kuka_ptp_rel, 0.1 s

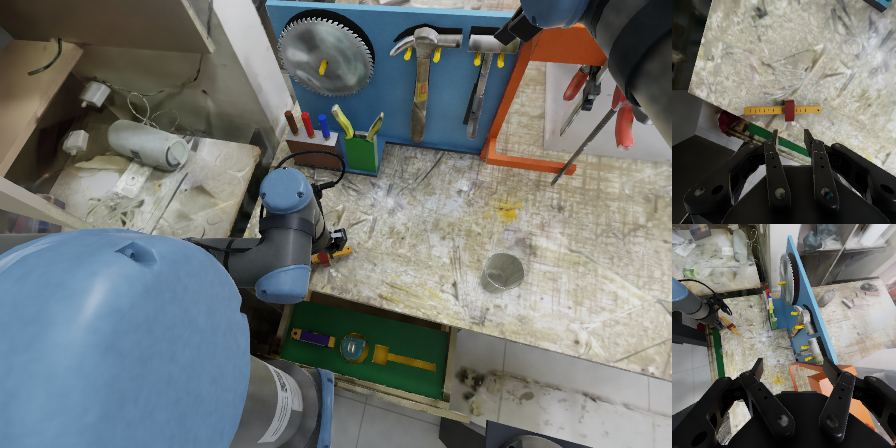R joints -68 -93 -90 -64 107 -52, 581 -87 924, 23 41 -88, 95 -27 13, 88. L joints -79 -96 -150 -24 90 -16, 319 188 515, -1 0 -100, 44 -90 0, 42. Camera 97 -13 1296, 35 22 -91, 23 -96 -14

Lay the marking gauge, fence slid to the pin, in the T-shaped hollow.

L: PTP_REL {A1 0.18, A2 -2.80, A3 0.03, A4 2.89, A5 -0.03, A6 0.19}
L: GRIP(42.2)
